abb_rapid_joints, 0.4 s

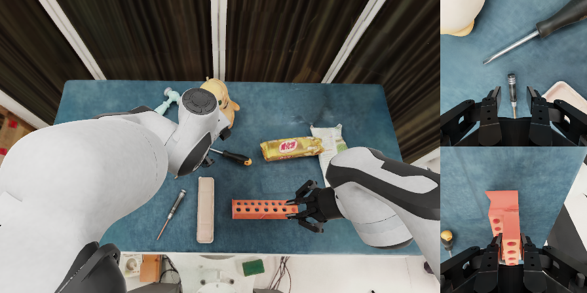R joints 16 -6 -24 -161 50 136 -8, 330 -198 101, -3 57 -82, -100 -5 0, 22. L joints -35 19 13 -134 4 151 -23, 485 80 58, 2 10 -99, -73 -68 -9, 36. Camera 194 -9 831, 39 2 -92, 6 -100 0
T_ROB_R: MoveAbsJ [15.7,-6.3,-23.8,-161.5,50.2,136.5,-8.4], vmax, fine, tool0;
T_ROB_R: g_MoveTo 21.5;
T_ROB_L: MoveAbsJ [-34.5,19.1,13.1,-133.7,3.5,151.2,-22.9], vmax, fine, tool0;
T_ROB_L: g_MoveTo 36.0;

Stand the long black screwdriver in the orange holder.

T_ROB_R: g_MoveTo 0.3;
T_ROB_L: MoveAbsJ [-35.0,20.7,13.8,-131.5,3.0,148.5,-26.5], vmax, fine, tool0;
T_ROB_L: g_MoveTo 35.8;
